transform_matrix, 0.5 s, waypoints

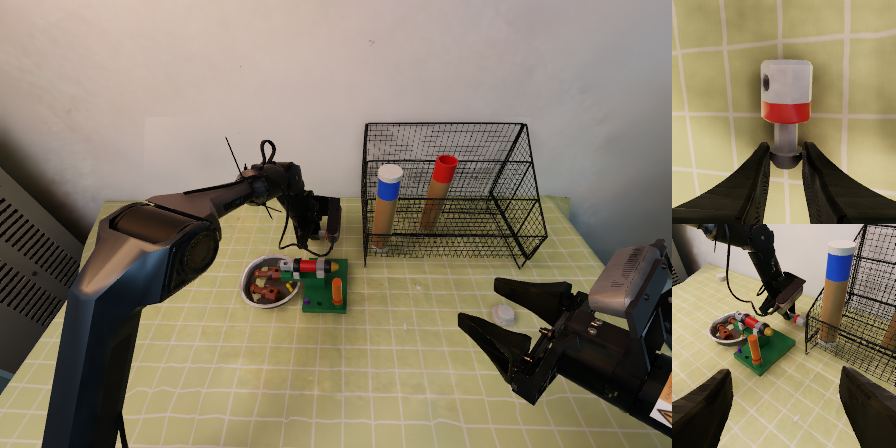R 181 -148 239, 72 59 -36, 62 -78 -4, 69. L 491 89 23, 25 -19 -95, -96 7 -26, 19. Camera 20 22 548, 69 2 -73, 1 -100 -2
right matrix: 0.305 0.624 0.720 0.181 0.201 -0.781 0.591 -0.148 0.931 -0.036 -0.363 0.239; gripper: 0.069
left matrix: -0.116 -0.962 0.247 0.491 -0.979 0.069 -0.190 0.089 0.166 -0.264 -0.950 0.023; gripper: 0.019

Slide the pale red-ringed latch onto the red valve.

right matrix: 0.305 0.623 0.720 0.181 0.201 -0.781 0.591 -0.148 0.931 -0.036 -0.363 0.239; gripper: 0.070
left matrix: -0.080 -0.905 0.419 0.494 -0.991 0.025 -0.134 0.133 0.111 -0.426 -0.898 0.070; gripper: 0.000
